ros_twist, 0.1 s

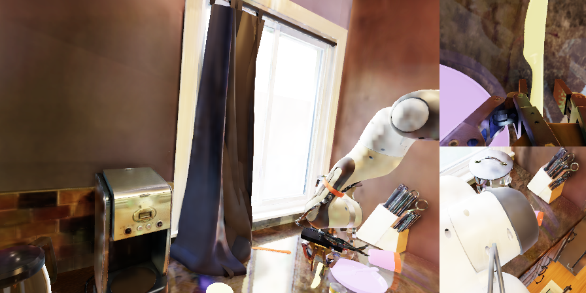R 480 -162 12, 0 -1 -100, 93 37 0, 35. Camera 50 619 538, 84 -54 -10, -54 -84 8

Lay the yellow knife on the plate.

twist: {linear: {x: 0.000, y: 0.000, z: 0.000}, angular: {x: 0.00, y: 0.00, z: 0.00}}
gripper: {position: 0.000}
